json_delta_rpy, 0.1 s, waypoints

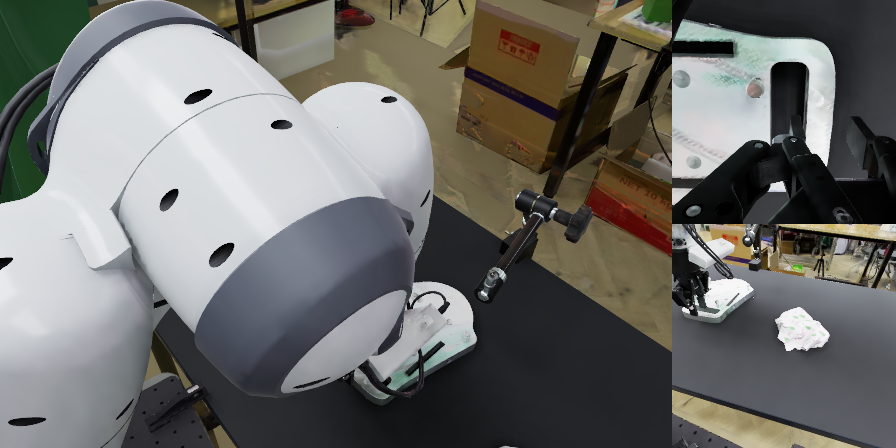R 409 112 41, 0 0 -100, -99 -14 0, 35. Camera 114 -258 817, 41 60 -68, 83 -56 0

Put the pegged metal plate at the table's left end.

{"arm": {"position": {"x": 2.7, "y": 2.2, "z": 1.4}, "rotation": {"roll": -0.1, "pitch": -0.1, "yaw": -0.1}, "grip": 0.42}}
